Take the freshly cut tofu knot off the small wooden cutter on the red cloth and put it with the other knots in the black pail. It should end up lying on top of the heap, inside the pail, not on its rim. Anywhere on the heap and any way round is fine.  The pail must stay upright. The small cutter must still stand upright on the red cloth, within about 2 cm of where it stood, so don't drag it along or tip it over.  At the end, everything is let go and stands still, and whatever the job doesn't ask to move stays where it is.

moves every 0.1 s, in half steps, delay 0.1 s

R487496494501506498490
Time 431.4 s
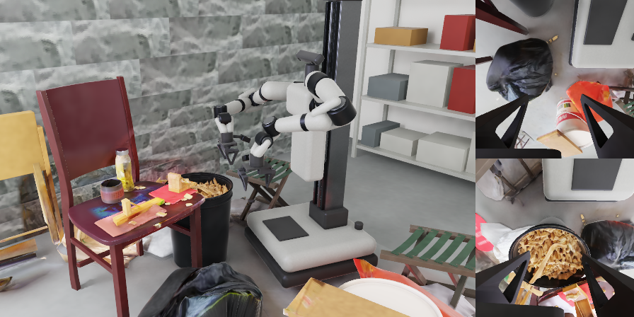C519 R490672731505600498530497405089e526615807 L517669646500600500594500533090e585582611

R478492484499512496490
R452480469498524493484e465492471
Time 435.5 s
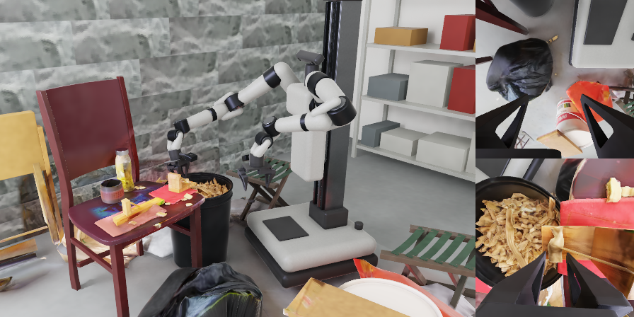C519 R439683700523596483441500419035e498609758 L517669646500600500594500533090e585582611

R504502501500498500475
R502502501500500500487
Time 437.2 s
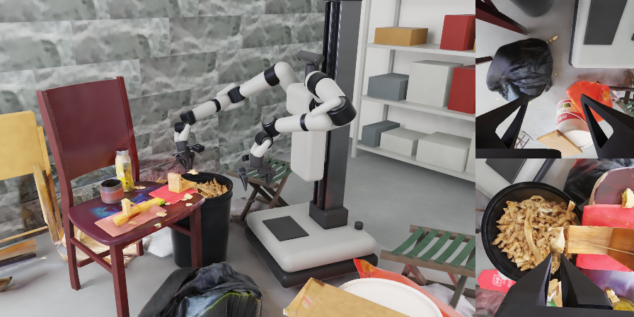C519 R447676713523596484443500418014e502601776 L517669646500600500594500533090e585582611

R524534633509502511500
R527560611509500511500
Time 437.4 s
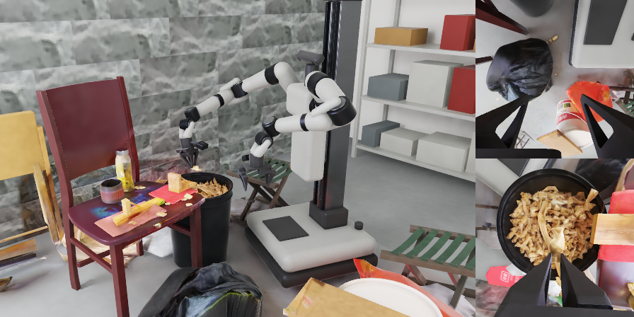C519 R449677727519597486442500419014e506597785 L517669646500600500594500533090e585582611

R529580594510500508500
R523588567508500507500
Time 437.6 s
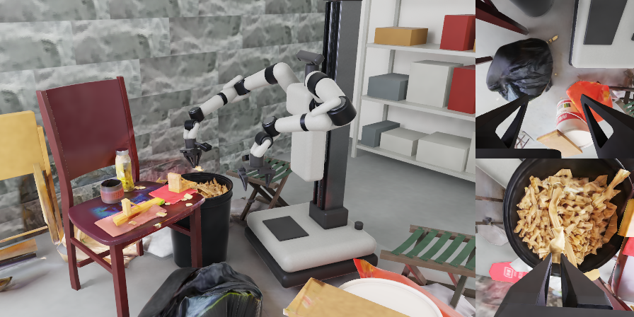C519 R451683737515598489442500419014e509595790 L517669646500600500594500533090e585582611

R518586546506500506500
R511578529506500506500
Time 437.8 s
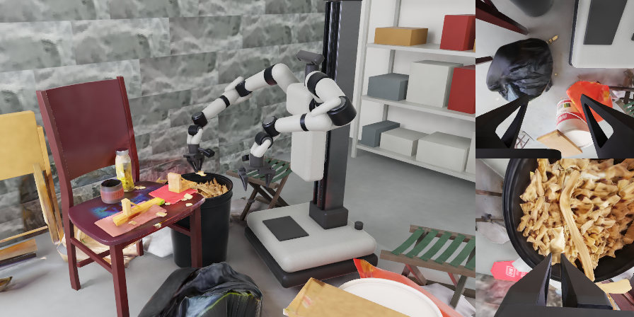C519 R453692743512599491442500419014e511597792 L517669646500600500594500533090e585582611

R509574522506500506500
R508562509
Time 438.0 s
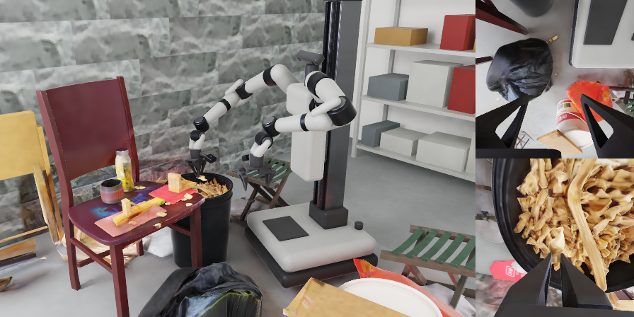C519 R454699746509599493442500419014e511600792 L517669646500600500594500533090e585582611

R505552504e500540494
R501536503e501534496
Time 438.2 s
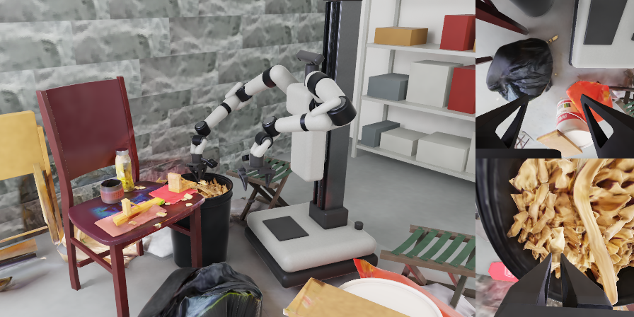C519 R455705747508599494442500419014e511603791 L517669646500600500594500533090e585582611

R500526500
R500514500
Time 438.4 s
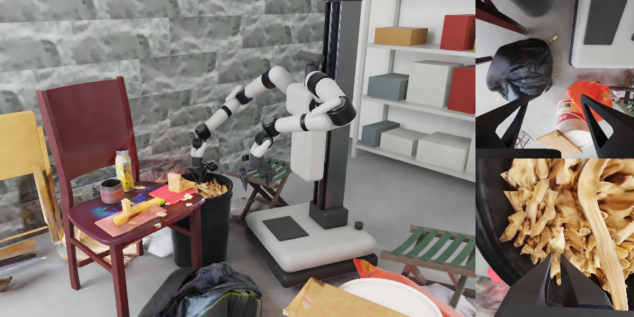C519 R455708747508599494442500419014e511606791 L517669646500600500594500533090e585582611

R496506499
R494500498
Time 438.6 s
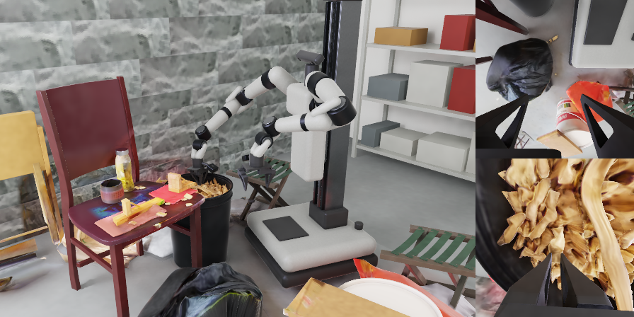C519 R455709747509599495442501419014e511607791 L517669646500600500594500533090e585582611

R494498498
R496500501
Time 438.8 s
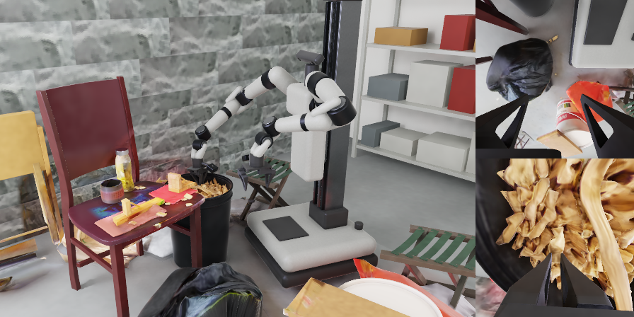C519 R455709747509599494442501419014e511607790 L517669646500600500594500533090e585582611

hold
hold
hold
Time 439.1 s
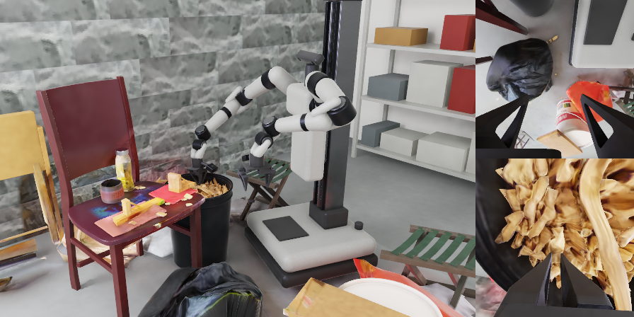C519 R455709747508599494442500419014e511607790 L517669646500600500594500533090e585582611

R500500500502500501519
R500500500502500501519
